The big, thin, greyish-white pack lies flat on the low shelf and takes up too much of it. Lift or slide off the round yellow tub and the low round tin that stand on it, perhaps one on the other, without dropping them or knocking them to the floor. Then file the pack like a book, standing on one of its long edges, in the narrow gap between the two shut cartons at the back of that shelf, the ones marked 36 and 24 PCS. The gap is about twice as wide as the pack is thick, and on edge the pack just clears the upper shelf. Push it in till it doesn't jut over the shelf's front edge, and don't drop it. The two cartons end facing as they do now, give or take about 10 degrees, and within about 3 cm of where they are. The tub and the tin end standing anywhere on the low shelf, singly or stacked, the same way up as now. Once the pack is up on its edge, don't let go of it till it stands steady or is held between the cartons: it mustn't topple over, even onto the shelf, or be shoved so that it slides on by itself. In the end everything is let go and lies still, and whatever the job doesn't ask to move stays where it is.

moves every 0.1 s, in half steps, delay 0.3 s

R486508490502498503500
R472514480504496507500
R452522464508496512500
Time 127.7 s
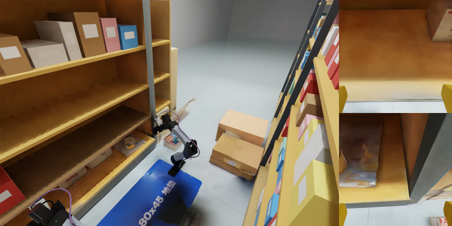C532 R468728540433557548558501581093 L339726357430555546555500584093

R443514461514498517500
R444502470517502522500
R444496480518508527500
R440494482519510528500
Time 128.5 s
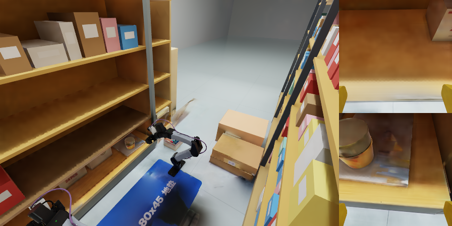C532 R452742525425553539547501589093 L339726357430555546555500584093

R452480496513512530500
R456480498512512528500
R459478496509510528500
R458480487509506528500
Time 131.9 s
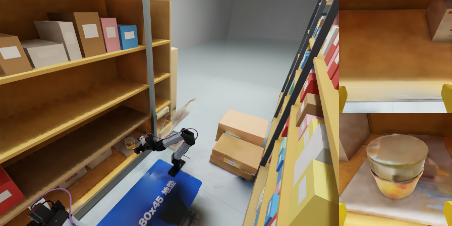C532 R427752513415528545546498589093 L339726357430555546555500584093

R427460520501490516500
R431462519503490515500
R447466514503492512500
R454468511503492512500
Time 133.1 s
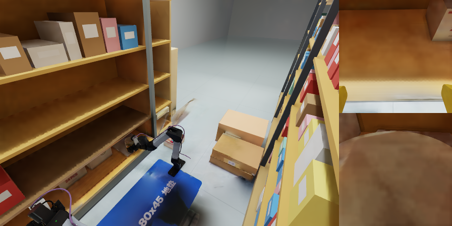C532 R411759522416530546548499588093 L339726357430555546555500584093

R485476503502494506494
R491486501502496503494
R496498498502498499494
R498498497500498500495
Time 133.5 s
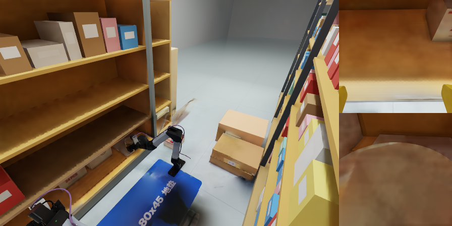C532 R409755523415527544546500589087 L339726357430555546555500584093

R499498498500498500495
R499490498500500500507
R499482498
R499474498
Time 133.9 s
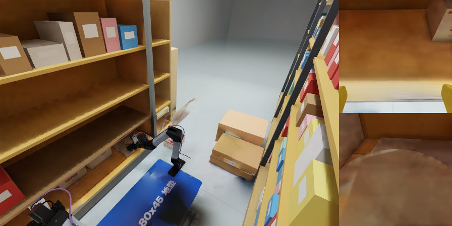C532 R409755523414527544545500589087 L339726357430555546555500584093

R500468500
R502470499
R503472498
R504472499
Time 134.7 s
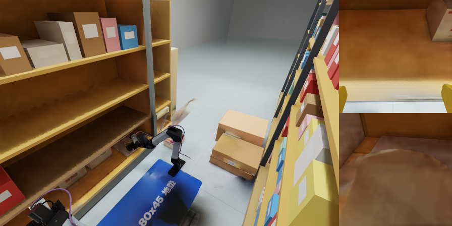C532 R408755522415530543545499589087 L339726357430555546555500584093

R504472499500502507500
R503476501500502507500
R501484502
R500492500
hold
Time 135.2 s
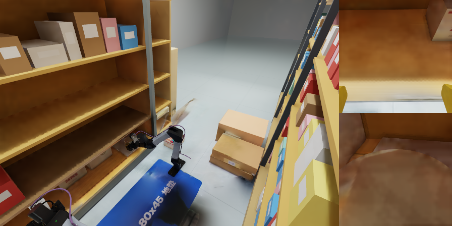C532 R409752522414528543544499590087 L339726357430555546555500584093

hold
R487498484
R475498469501498502500
R458502451
R446512440501498497500
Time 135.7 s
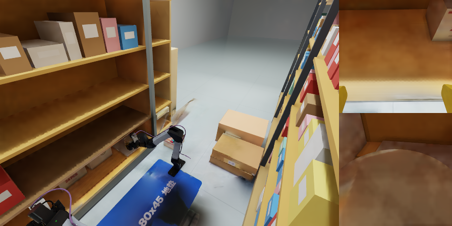C532 R409752522414527543544500590087 L339726357430555546555500584093

R443528442
R445536445500504493500
R448538446500506493500
R446538444500506493500
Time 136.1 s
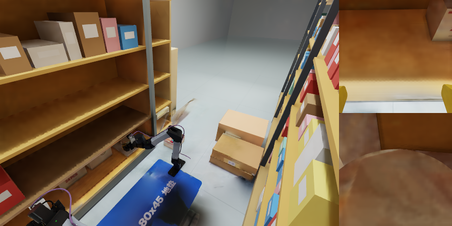C532 R402747513411524538540501592087 L339726357430555546555500584093

R462536465500506493500
R464536464502506492500
R460540462501506490500
R446542444501506490500
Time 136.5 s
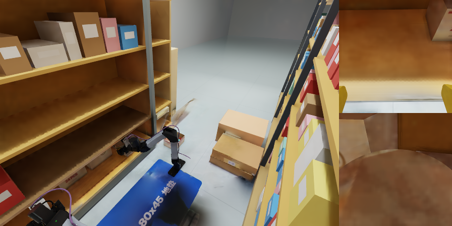C532 R393747502409523536537501593087 L339726357430555546555500584093

R461548456502504489500
R464552457503504486500
R461552459503506486500
R449548448504506488500
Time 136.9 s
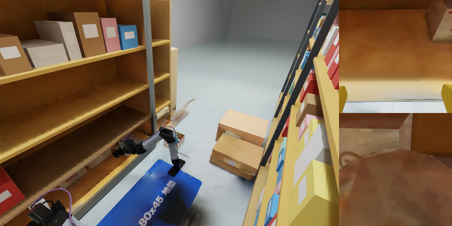C532 R384746492408522533535503594087 L339726357430555546555500584093

R463552455504504488500
R467570457503504486500
R465582461504506485500
R468578473504506485500
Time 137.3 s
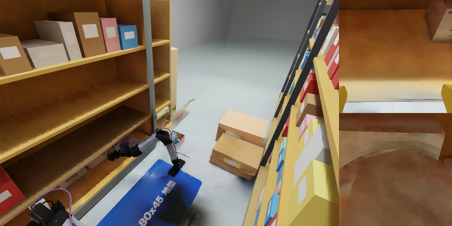C532 R377745483408521532533503594087 L339726357430555546555500584093

R484588479504506485500
R499592496504506488500
R501578504503508491500
R502572506503508491500
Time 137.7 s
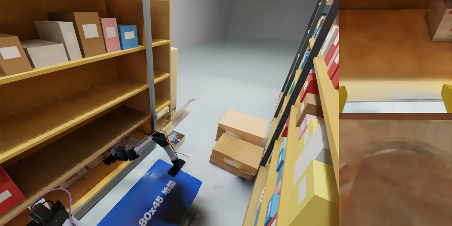C532 R373750478408523531532502595087 L339726357430555546555500584093

R504566507503506491514
R504564507503506491507
R506566506504506488500
R507576507506506484500
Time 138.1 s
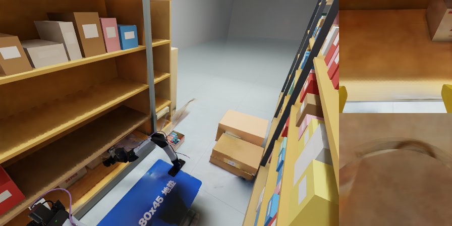C532 R372752477408523531533502594087 L339726357430556546555500584093

R508580504505506482500
R508574504505504482500
R523544495504502488500
R539518491503500491500
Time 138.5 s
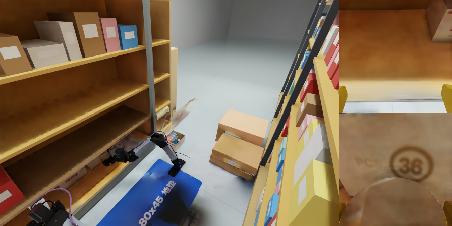C532 R372754478408522533535503594092 L339726357430556546555500584093

R561490479503500493500 L512502511501502502500
R575458472 L524502522
R559430477498500508500 L525502520501504502500
R562422495498500511500 L539498527503502505495
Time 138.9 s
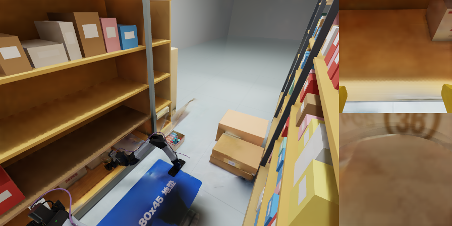C532 R376764477411528535535498593092 L339726357431556546555500584093

R563434516497502509500 L549500535503502505495
R567446525497502507500 L555504540505502504500
R561444539497502509500 L551500538506498506500
R557444553495500511500 L548502533506494506500
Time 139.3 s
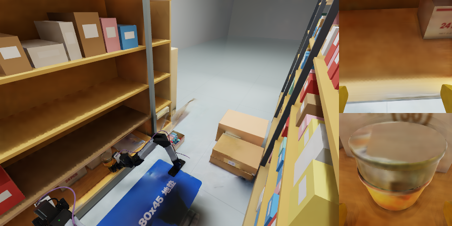C532 R387762474411530534535496594092 L345728364434555551561500579089

R555448565495500511500 L548500536506494506500
R552446571493498512500 L545498535507492507492
R549444566492494513500 L542496535508490509492
R549448556491492511500 L541496533508490509500
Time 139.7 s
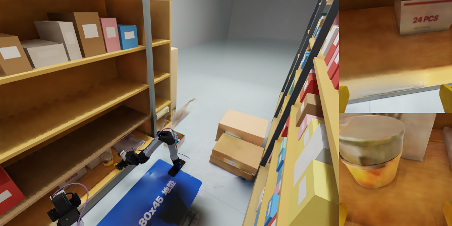C532 R397761480412531536536495593092 L356729373438555557567500574089

R550450551487490509495 L539492534511488509500
R554456548483490507495 L536490536514486510500
R557466546481490503500 L535492539513488508500
R563476545477490498494 L536494543513488508492
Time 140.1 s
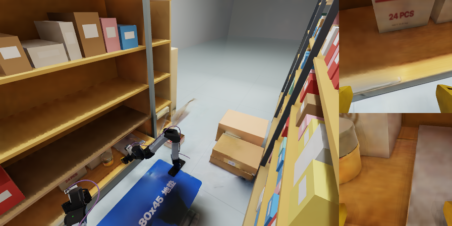C532 R406759493413531539540498591092 L368731382442553561573501568082

R565486541474492493495 L535496546513488508492
R568490537471490493500 L538492547514490507500
R569494536470490491494 L541490547514490507500
R572500536470490491495 L542490549514492507500
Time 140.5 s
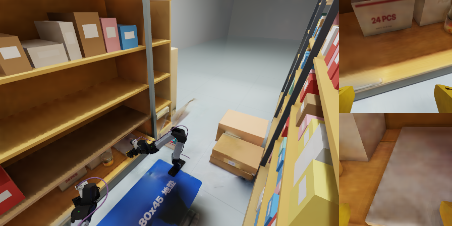C532 R415755504414532539543506590084 L378731389443550565576502565076

R571500532469490489495 L545484550517494508500
R572502529467488490494 L546478551521494506492
R573502526467488490494 L547474553521496506492
R570500523468488492495 L548472555519498504500
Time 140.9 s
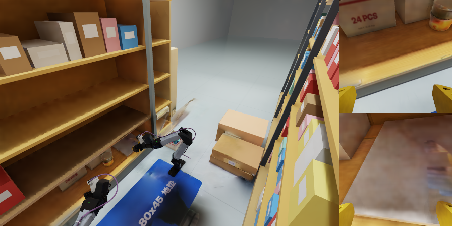C532 R426754515416539537546515587078 L388735399444549566578505563075

R562498514470486494494 L544466552521496503500
R552492506472484497494 L538466547521496503500
R539482498477482501500 L530466538518496502500
R531470492483482504500 L523468531518496502500
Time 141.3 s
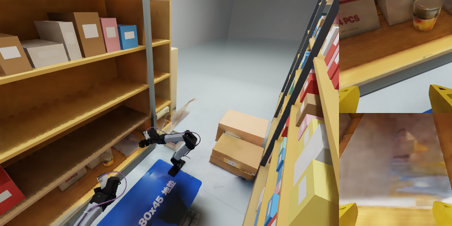C532 R437756525420549535551525582069 L397737407445546570580506559067

R519458490490482507500 L518468527516496502500
R511452488494482509500 L513470520516494502500
R509450489498484511500 L511470517513494501495
R509452489498484511500 L510472515513494501495
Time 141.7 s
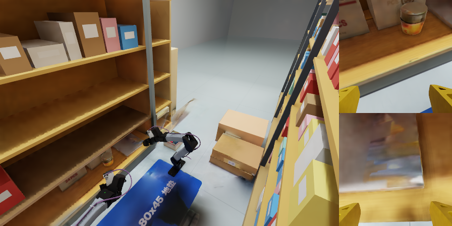C532 R445760530424558529554533578065 L403737413446544572582505557067

R509454492499486510500 L508472516513496501500
R510450493499486510500 L508474516511496502500
R507450493499486510500 L510476515511496502500
R504452492501486512500 L509476513509496503500
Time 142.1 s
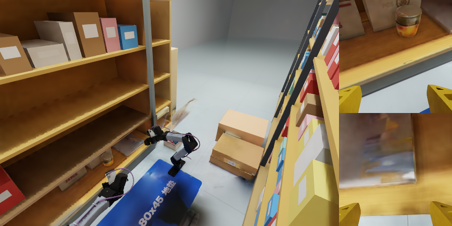C532 R448761531424560525553536576065 L406736415447542574582504557063

R501454487502486511500 L504474509509496503500
R497456485502486511500 L500472507509494503500
R496456483502488511500 L499472506509494503500
R496454486505488511500 L499474506508494502500
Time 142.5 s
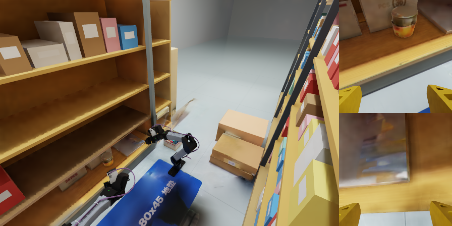C532 R449760532424560524553537576065 L408737417448542574583504556063

R494454487505490511500 L498476504508494502500
R494454487505490511500 L498480504508496502500
R495458489505490511500 L498488501506496501500
R499472491503492508500 L500494500
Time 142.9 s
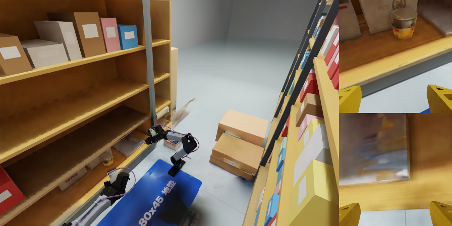C532 R449760532424560523552538576065 L408735417447540574582503557063

R501488494
hold
hold
hold
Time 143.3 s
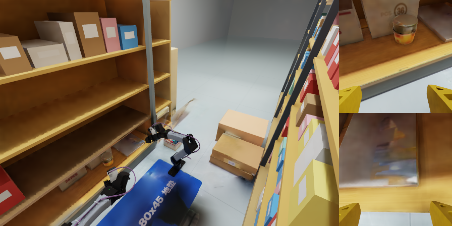C532 R449754531420556520547539579065 L408733417445538575581502559063

hold
hold
R493502507 L499508517498502497500
R486504512 L500512536498504494500
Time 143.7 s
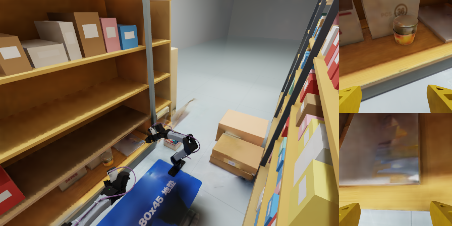C532 R449754530420556519546539580065 L407733417445537575581502559063

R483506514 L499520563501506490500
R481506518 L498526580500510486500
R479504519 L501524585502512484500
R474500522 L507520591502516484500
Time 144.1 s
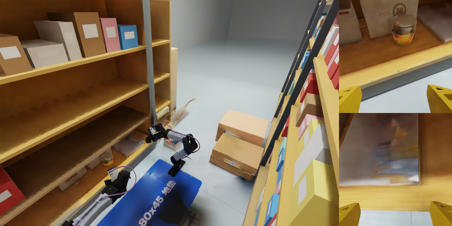C532 R449754531420557519547539579065 L408734420445538574581501559063

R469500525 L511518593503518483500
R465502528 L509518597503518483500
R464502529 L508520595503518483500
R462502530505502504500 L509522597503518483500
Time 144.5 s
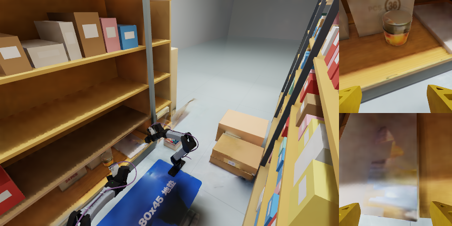C532 R446756533421558519547539579065 L407739434449543575581496558063

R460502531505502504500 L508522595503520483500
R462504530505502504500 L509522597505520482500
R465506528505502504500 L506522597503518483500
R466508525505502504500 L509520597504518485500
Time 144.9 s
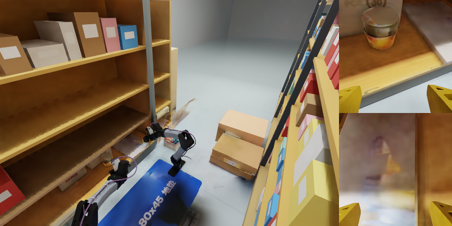C532 R443757536421558518547539579065 L407743447454546576582490556063

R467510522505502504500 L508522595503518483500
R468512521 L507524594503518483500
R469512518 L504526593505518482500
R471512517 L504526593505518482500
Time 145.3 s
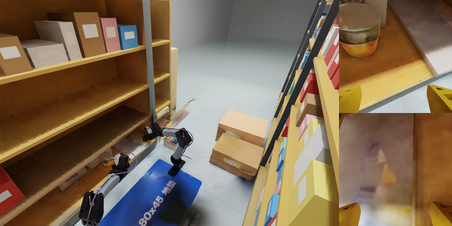C532 R439759540420558519547539579065 L407748463462548579584482551063

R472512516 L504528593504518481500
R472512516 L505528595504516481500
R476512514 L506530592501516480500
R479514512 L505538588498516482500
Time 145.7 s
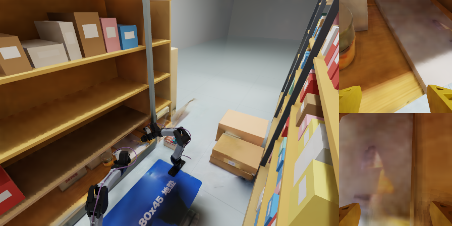C532 R436761541420557518546539579065 L406752477469549581585476547063

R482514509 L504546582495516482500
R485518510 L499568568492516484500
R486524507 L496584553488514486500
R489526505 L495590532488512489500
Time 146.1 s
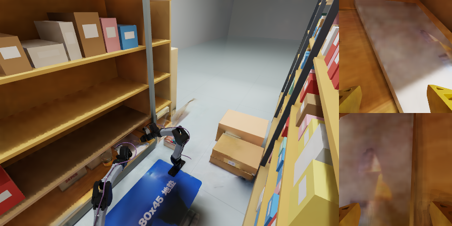C532 R434762542419556518546539580065 L407752493476546585584466542063

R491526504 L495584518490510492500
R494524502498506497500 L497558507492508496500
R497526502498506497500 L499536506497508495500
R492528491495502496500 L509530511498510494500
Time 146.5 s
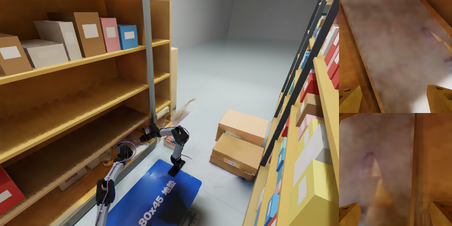C532 R433762543419555519545539581065 L406762500480550584584464541063

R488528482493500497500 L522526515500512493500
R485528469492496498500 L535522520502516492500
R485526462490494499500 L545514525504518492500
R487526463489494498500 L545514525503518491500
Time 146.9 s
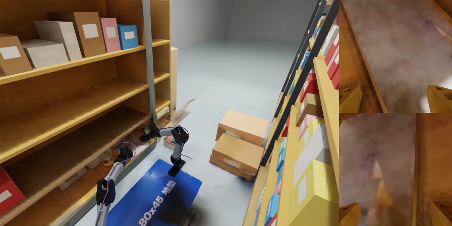C532 R432762542418555517544539581065 L406764500481550584584464540063

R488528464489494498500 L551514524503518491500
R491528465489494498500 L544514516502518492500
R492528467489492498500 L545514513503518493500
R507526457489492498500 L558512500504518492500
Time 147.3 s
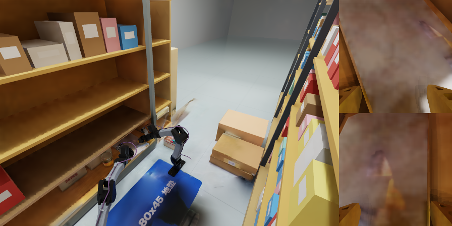C532 R430762539418555516543540581065 L408763503483549585584462539063

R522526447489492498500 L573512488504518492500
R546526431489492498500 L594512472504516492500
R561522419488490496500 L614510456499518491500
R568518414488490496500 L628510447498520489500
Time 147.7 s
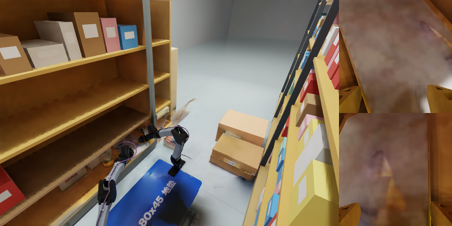C532 R431763539418554517544540581065 L408763503482548586584462539063

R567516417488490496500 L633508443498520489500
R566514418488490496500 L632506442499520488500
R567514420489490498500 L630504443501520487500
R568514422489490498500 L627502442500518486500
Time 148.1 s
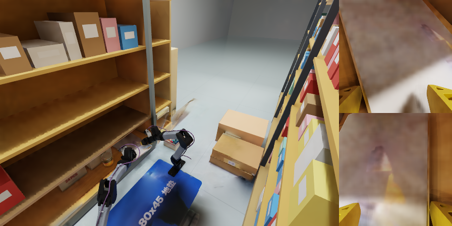C532 R441763531418555518544540580065 L417763496480548586584463540063

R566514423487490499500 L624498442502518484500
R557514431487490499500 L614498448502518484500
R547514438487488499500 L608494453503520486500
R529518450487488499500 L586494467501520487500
